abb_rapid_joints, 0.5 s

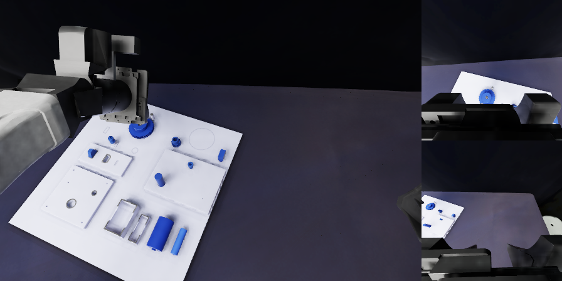R joints 1 72 72 -43 0 0, 332 -245 233, 74 2 -68, 2 -100 0, 73. L joints -5 125 105 -26 0 0, 558 201 97, 69 -7 -72, -9 -100 1, 44. Camera 225 9 538, 53 5 -85, 5 -100 -3
T_ROB_R: MoveAbsJ [1.0,72.0,72.1,-42.7,-0.1,-0.4], vmax, fine, tool0;
T_ROB_R: g_MoveTo 73.3;
T_ROB_L: MoveAbsJ [-5.0,125.4,104.6,-25.6,0.5,-0.1], vmax, fine, tool0;
T_ROB_L: g_MoveTo 43.6;

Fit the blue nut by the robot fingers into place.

T_ROB_L: MoveAbsJ [-13.2,118.7,86.8,-13.9,0.2,0.0], vmax, fine, tool0;
T_ROB_L: g_MoveTo 26.3;
